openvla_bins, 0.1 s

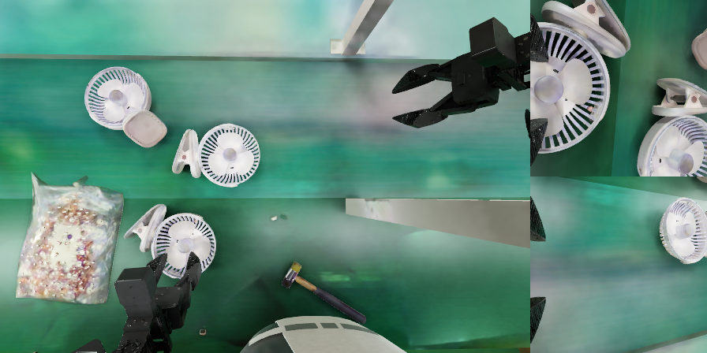R 267 -146 608, -57 9 81, 3 -99 13, 51. L -189 174 658, -3 -44 90, 100 -6 0, 52. Camera 782, 3 -7 -100

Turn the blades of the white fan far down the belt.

128 128 128 128 128 128 144 128 128 131 128 128 128 138
